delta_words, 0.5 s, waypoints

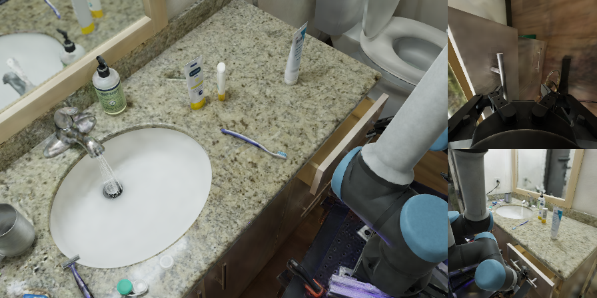R 447 1035 717, -53 82 22, 63 56 -54, 85. Camera 921, 0 82 57, 100 0 0

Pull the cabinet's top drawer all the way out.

R right 12 up 1 near 9 tipnear 1 tipright 1
